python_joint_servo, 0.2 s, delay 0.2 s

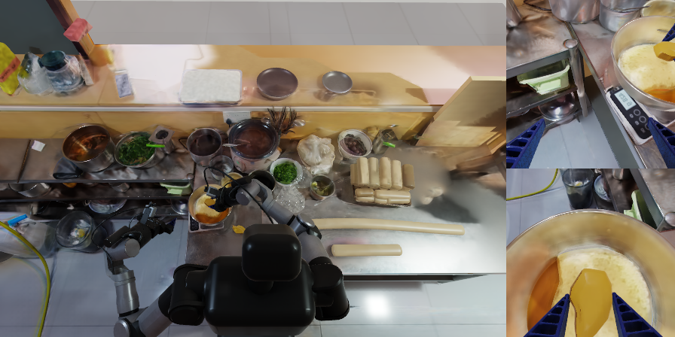R joints -67 -5 41 -61 -64 58 -123, 428 219 112, 11 73 -68, 99 -15 -1, 43. L joints 21 41 41 -117 86 65 128, 340 414 175, 75 -32 -58, -38 -92 2, 103. Camera -88 37 1372, 49 -2 -87, 0 -100 2
right.servo_j([-1.165, -0.087, 0.717, -1.069, -1.115, 1.017, -2.147])
right.gripper.move(0.043)
left.servo_j([0.368, 0.722, 0.713, -2.040, 1.505, 1.140, 2.234])
left.gripper.move(0.103)

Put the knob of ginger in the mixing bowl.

right.servo_j([-1.210, -0.129, 0.814, -1.057, -1.201, 0.953, -2.122])
right.gripper.move(0.000)
